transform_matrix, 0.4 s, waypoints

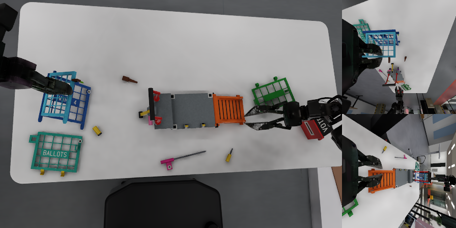R 406 -218 59, -4 85 -53, 100 5 0, 22. L 464 348 172, -8 -59 -80, -12 -79 60, 8. Camera 300 194 843, 15 -18 -97, -3 -98 18
right matrix: -0.025 0.999 -0.038 0.406 0.532 0.045 0.845 -0.218 0.846 0.001 -0.533 0.059; gripper: 0.022
left matrix: 0.989 -0.121 -0.082 0.464 -0.146 -0.791 -0.594 0.348 0.008 0.600 -0.800 0.172; gripper: 0.008

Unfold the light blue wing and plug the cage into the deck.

right matrix: -0.025 0.999 -0.040 0.407 0.538 0.047 0.841 -0.217 0.842 0.000 -0.539 0.058
left matrix: 0.990 -0.105 -0.095 0.464 -0.142 -0.734 -0.664 0.350 0.000 0.670 -0.742 0.200; gripper: 0.000
